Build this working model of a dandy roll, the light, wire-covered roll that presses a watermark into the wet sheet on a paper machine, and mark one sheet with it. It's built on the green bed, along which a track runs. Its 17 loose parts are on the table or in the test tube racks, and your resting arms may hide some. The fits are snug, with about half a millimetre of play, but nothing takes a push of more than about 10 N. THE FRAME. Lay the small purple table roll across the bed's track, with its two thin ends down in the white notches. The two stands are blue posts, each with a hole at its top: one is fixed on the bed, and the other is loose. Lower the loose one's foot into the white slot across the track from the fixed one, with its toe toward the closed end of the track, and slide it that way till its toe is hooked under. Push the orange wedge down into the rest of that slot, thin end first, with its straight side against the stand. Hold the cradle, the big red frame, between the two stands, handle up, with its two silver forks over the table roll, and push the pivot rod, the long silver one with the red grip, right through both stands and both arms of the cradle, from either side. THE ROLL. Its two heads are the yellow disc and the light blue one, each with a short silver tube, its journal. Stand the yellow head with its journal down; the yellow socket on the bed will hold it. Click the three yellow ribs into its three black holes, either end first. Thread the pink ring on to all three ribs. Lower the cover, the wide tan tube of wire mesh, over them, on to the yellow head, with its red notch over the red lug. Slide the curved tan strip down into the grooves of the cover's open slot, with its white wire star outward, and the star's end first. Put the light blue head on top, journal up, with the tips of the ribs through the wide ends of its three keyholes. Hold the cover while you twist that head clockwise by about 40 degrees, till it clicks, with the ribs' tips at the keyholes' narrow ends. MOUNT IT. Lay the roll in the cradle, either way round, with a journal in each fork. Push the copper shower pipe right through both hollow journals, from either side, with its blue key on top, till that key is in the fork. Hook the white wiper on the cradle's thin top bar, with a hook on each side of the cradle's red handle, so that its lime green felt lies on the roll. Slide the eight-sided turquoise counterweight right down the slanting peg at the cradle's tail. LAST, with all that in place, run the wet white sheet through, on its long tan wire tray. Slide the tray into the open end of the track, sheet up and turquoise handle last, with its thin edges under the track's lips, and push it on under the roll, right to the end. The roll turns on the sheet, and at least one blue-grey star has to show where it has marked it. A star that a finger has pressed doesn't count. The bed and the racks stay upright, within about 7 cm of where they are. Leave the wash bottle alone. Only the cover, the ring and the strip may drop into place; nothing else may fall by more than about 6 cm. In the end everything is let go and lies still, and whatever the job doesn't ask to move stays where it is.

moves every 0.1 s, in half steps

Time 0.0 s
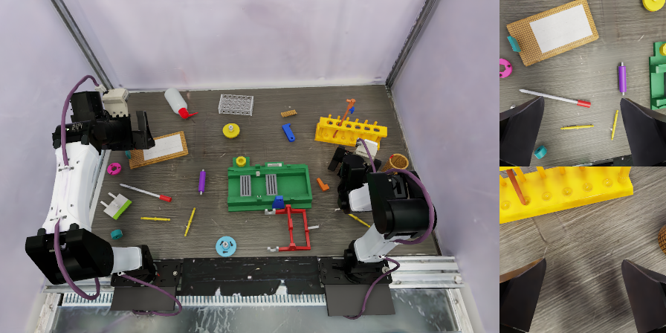C561 R581728386538538584590504458087 L413679379516575565599488491088

R500476500506500499500 L524494496492498504500
R500452500508500499500 L545488492483498505500
R500436500513500500500 L564506490477496507500
R502426501516500500500 L570524493474494507500
R502436501513500497500 L563548486470490509500
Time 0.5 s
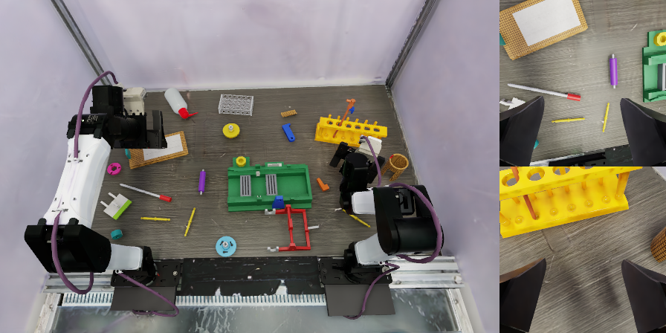C561 R581720386538532587590507458087 L423681378515582556599490489088

R487442507501494498500 L557560487468488508460
R473436517494488498500 L553564489470486509460
R465424528491482495500 L553564492472486509467
R447426540488476496500 L553566492474486510493
R437446536480470496500 L553572489474488510500
